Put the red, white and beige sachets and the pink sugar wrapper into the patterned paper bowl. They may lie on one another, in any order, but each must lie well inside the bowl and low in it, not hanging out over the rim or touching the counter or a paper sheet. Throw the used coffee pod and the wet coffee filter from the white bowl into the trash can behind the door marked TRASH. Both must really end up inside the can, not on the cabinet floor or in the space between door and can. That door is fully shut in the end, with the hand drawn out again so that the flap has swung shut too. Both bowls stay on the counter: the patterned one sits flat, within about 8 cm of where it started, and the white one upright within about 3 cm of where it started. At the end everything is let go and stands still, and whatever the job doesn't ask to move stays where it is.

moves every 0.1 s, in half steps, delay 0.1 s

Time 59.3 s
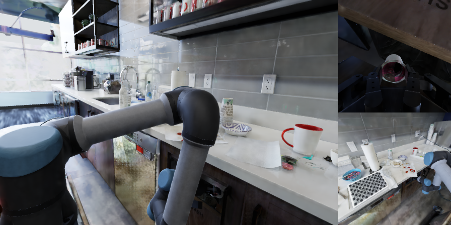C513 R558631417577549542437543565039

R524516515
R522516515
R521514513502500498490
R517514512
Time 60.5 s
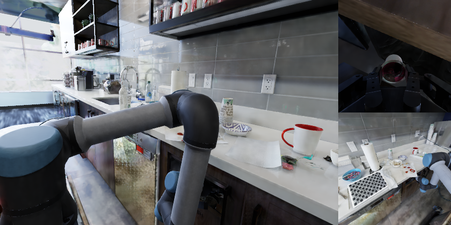C513 R564634421577547543438543565039

R507508505
R507508505
R507508505
R507506505
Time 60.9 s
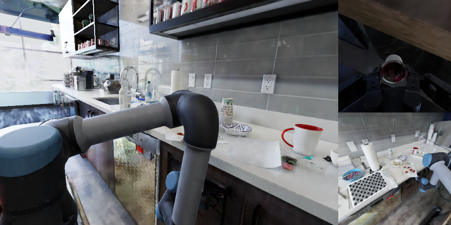C513 R565635421577547543438543565039

R505506505
R505506505
R505508505
R505508505
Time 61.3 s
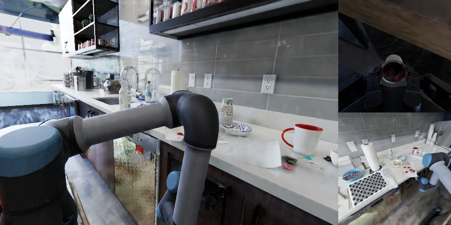C513 R566635422577547543438543565039

R505508505
R505506505
R504506502
R502504502
